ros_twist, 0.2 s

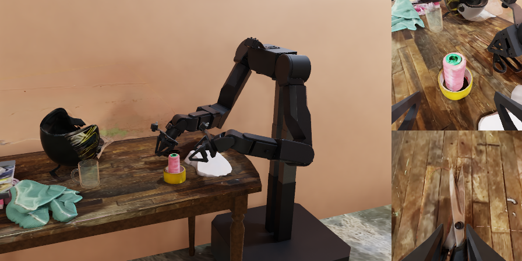R 561 23 63, 62 3 -78, 5 -100 0, 29. L 461 221 126, 77 -45 -45, -50 -87 1, 98. Camera 983 1690 794, -32 -88 -34, -94 34 0

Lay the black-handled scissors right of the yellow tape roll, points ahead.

right_twist: {linear: {x: -0.001, y: -0.002, z: 0.002}, angular: {x: 0.00, y: 0.00, z: 0.00}}
right_gripper: {position: 0.000}
left_twist: {linear: {x: 0.000, y: 0.000, z: 0.000}, angular: {x: 0.00, y: 0.00, z: 0.00}}
left_gripper: {position: 0.100}
